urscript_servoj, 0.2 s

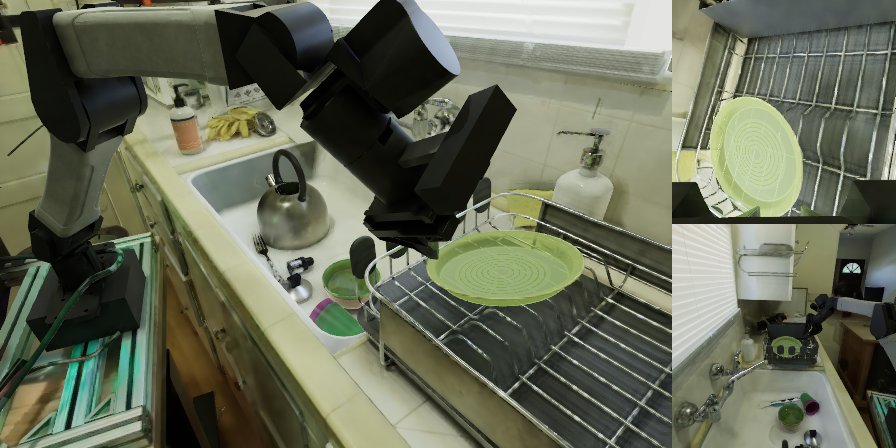R joints -41 130 130 -49 -15 30, 466 -316 169, 64 -22 -73, -73 -48 -49, 34. Camera 268 -619 419, 23 81 -54, 95 -31 -5
servoj([-0.7105, 2.2762, 2.2722, -0.8529, -0.2535, 0.5207])
rq_move(137)

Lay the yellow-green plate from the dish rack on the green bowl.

servoj([-0.7168, 2.3108, 2.2627, -0.8735, -0.2645, 0.5246])
rq_move(136)
